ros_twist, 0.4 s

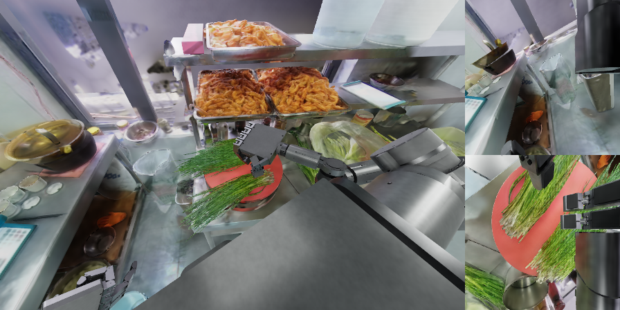R 329 -318 274, -1 -19 -98, -92 39 -6, 41, tips -107 -47 146, -118 -88 146, -97 -107 148, -52 -80 41, -35 -101 41. L 337 390 66, 90 24 -35, 25 -97 -3, 168, tips -105 4 160, -204 186 113, -181 211 113, -46 83 41, -28 103 40. Base. Head -32 48. Camera 27 -31 784, 57 -36 -74, -53 -85 0

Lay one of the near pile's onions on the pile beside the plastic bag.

right_twist: {linear: {x: -0.003, y: 0.002, z: -0.009}, angular: {x: 0.00, y: 0.00, z: 0.01}}
right_gripper: {position: 0.039}
right_thumb: {thumb_x: 0.000, thumb_y: 0.000, thumb_z: 0.000}
right_index: {index_x: 0.000, index_y: 0.000, index_z: 0.000}
right_middle: {middle_x: 0.000, middle_y: 0.000, middle_z: 0.000}
right_ring: {ring_x: 0.000, ring_y: 0.000, ring_z: 0.000}
right_little: {little_x: 0.000, little_y: 0.000, little_z: 0.000}
left_twist: {linear: {x: 0.000, y: 0.000, z: -0.008}, angular: {x: -0.01, y: 0.01, z: 0.00}}
left_gripper: {position: 0.168}
left_thumb: {thumb_x: 0.000, thumb_y: 0.000, thumb_z: 0.000}
left_index: {index_x: 0.000, index_y: 0.000, index_z: 0.000}
left_middle: {middle_x: 0.000, middle_y: 0.000, middle_z: 0.000}
left_ring: {ring_x: 0.000, ring_y: 0.000, ring_z: 0.000}
left_little: {little_x: 0.000, little_y: 0.000, little_z: 0.000}
cmd_vel: {linear: {x: 0.000, y: 0.000}, angular: {z: 0.000}}
head: {pan: 0.00, tilt: 0.00}
